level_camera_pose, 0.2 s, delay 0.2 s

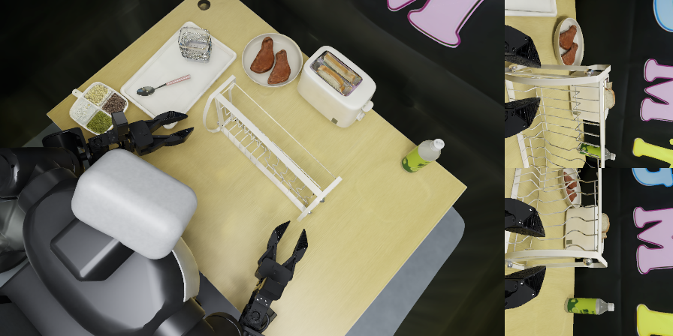R 116 1036 120, 46 21 86, 87 7 -49, 40. L -189 1039 425, 86 27 43, 46 -7 -88, 39. Camera 1228, 0 96 27, 100 0 0
R529759280546521586587507451040 L453760356586527543546493412039

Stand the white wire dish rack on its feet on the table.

R529761279546523586587506451039
